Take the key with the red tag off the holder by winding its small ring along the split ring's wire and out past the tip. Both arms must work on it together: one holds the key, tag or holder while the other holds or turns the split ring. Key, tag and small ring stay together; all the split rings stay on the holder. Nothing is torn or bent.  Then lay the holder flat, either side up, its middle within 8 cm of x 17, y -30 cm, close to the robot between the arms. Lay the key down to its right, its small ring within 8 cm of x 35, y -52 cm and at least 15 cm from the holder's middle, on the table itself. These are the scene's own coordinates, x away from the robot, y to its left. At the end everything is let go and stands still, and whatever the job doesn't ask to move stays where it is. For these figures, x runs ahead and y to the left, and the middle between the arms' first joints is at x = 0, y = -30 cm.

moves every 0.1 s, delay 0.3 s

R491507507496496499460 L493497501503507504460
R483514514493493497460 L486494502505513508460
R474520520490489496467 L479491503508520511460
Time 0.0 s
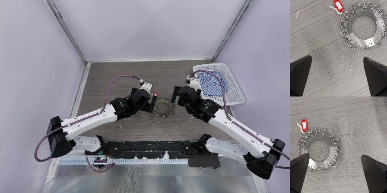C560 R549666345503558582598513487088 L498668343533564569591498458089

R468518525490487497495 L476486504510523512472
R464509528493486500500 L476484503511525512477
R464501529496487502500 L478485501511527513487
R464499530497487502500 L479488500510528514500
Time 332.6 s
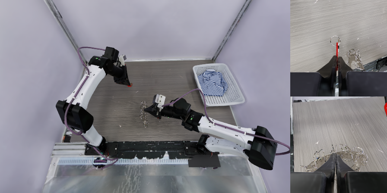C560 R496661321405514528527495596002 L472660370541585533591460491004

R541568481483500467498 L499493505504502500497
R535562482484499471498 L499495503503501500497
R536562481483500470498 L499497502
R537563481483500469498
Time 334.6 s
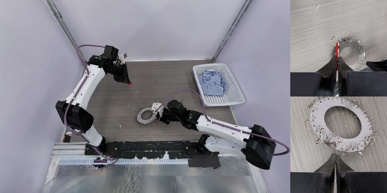C560 R513692320426561527530493595002 L472658372542583536591461485004

R526543476486498480498
R526541475486498480498
R526539475486498481498
R526536475486498482498
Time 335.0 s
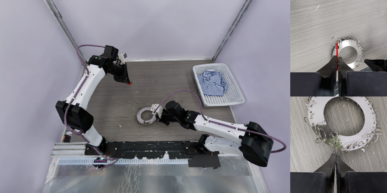C560 R513696320429565527530493595002 L472658372542583536591461485004

R526533475487498482498
R526533475487498483498
R526533475487498483498
R526533475486498483498
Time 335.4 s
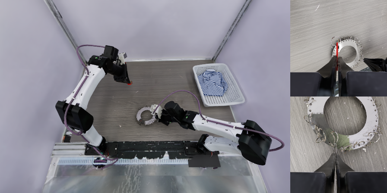C560 R513698320430567526530493595002 L472658372542583536591461485004

R525531475487499483498
R525526477488499484498
R524521479489499486498
R522517483491500488498
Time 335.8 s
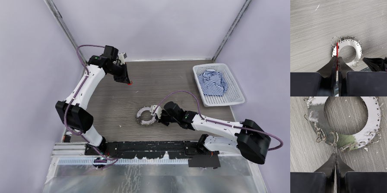C560 R514700320431568526529494595002 L472658372542583536591461485004

R520514486492501490498
R516511489493501492498
R514509491494500493498
R511507493496500495498
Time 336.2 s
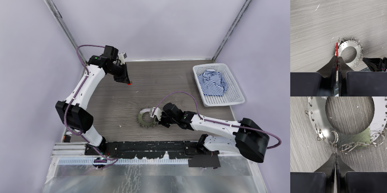C560 R516704317436574521527496596002 L472658372542583536591461485004

R508505495497500496498
R505503497498500498498
R502501499
hold
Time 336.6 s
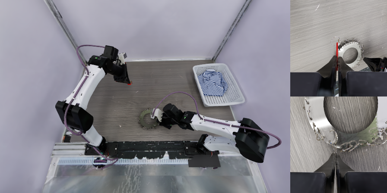C560 R519706315440578518527499596002 L472658372542583536591461485004

hold
R498499501
R498499501
R498499501
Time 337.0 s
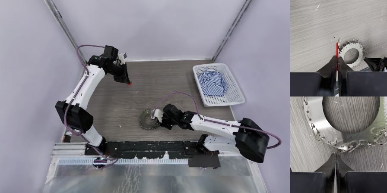C560 R520707314441579517527500596002 L472658372542583536591461485004

R498499500
R498499500
R499499501
R499499501
R499499501
R499499500
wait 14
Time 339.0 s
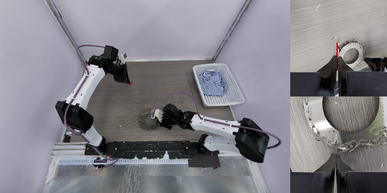C560 R520706314441579517527500596002 L472658372542583536591461485004

hold
hold
hold
R500500501500501499518
R500500500500500499518
R500500501500501500516
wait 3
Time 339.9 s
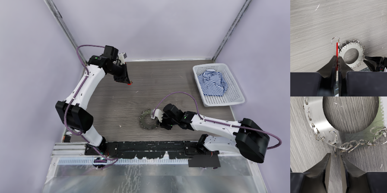C560 R520706314441579517527500596018 L472658372542583536591461485004

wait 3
R502498500
R504496499
R505493498
R507492497
R508495496
R507499496498499497500
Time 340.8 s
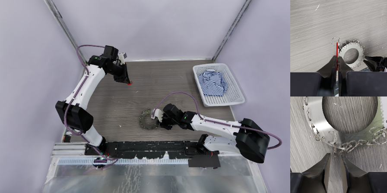C560 R520706314440578517527499596019 L472658372542583536591461485004

R505501496498499497500
R504501496498499497500
R503501497498499498500
R503500498
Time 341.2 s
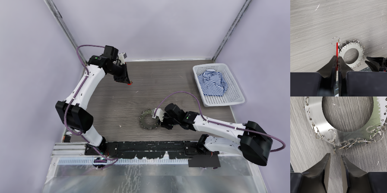C560 R521704314439577519528499596019 L472658372542583536591461485004

R502499498
hold
R498497500
R497497501
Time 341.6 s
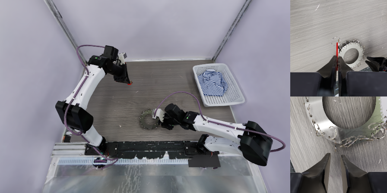C560 R522704313441579518528499596019 L472658372542583536591461485004

R497497501
R498499500
hold
hold
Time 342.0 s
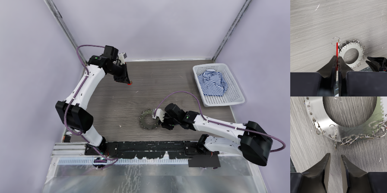C560 R522704313441579517528500596019 L472658372542583536591461485004

R503495500 L513502500
R507491499 L525504500500500499497
R511486498500502500500 L536506501500499498497
R512483497 L544508503
R516481495500503500500 L547512506499498497497
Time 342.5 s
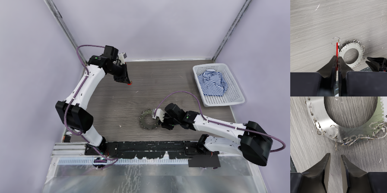C560 R522704313441579517527500596019 L473658372541584536591461486004

R520483494500504499500 L548518508498498497497
R523483493499505498500 L550520509498497497497
R518488494499504498500 L539514510500498498497
R520488495498506498500 L540513509501498497497
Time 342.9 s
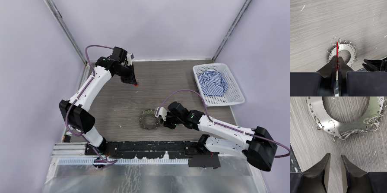C560 R525698313440578519529499596019 L484658370543583536590459485004

R524488495498508498500 L542512510502498497497
R528485495498510498500 L547514510502498497497
R530479494499513499500 L552518508501499497497
R532478494498515498500 L553519508502498496497
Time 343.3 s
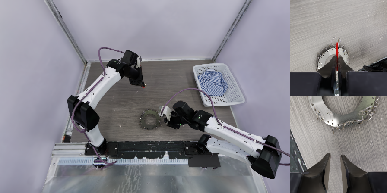C560 R530693312440577522533499594019 L495663370544583534590458486004

R532483494497516497500 L548515509503498496497
R537483494497520497500 L548515509503498496497
R541483494497522497500 L549517509503499496497
R539485494497521497500 L544516509503499496497
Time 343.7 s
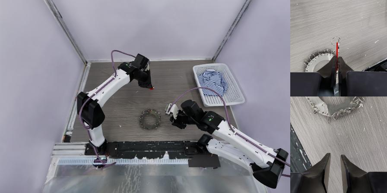C560 R536686312441575528540498591019 L506668369545583533589457487004

R536486495497521497500 L540516508503499496497
R533489494496519497500 L535514507503499496497
R532491495496519497500 L534512508504499496497
R533489495497520498500 L534514507503500497497
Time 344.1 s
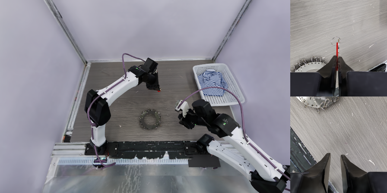C560 R547677312446574540558498581019 L519675369547582533588455487004

R533487495498521498500 L533515506503500497497
R534486495498521499500 L532515505503500497497
R534486495497522499500 L531516505503500497497
R534487495497521499500 L531516505503500497497
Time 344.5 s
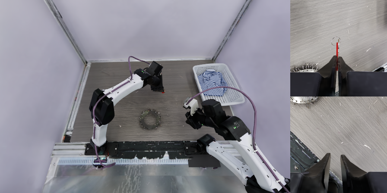C560 R555672311454575548571499570019 L526679369548581534587453486004

R521493493497512499500 L535522504503500497497
R509498492497504499500 L539527503503501497497
R500503493497498499500 L540531503503501497497
R498503494498498500500 L538531504503501497497
